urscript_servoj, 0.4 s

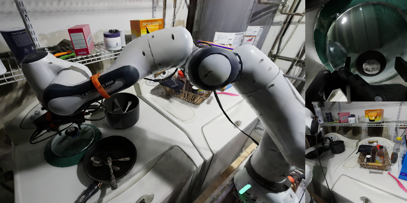R joints 28 50 27 -64 -31 113 68, 577 530 74, 13 -3 -99, 18 98 -1, 74. Camera 13 526 557, 64 -50 -58, -60 -80 3
servoj([0.4911, 0.8672, 0.4710, -1.1193, -0.5331, 1.9690, 1.1908])
rq_move(42)

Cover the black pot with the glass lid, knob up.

servoj([0.4979, 0.8821, 0.4501, -1.1374, -0.5669, 2.0193, 1.2106])
rq_move(41)
